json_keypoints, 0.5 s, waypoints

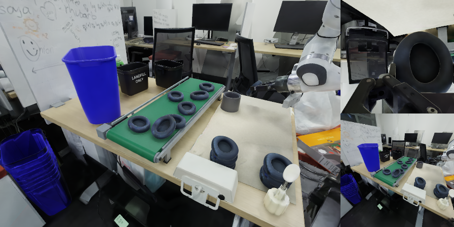R 653 -346 112, 91 6 -42, -6 100 2, 78. Camera 180 481 465, 72 -45 -53, -53 -85 0
{"arm": {"points": [543.9, -354.0, 162.6, 655.6, -395.1, 111.4, 649.6, -297.5, 113.4]}}

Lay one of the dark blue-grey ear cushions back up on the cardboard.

{"arm": {"points": [545.8, -360.8, 130.0, 658.4, -388.5, 81.4, 651.9, -314.2, 81.2]}}
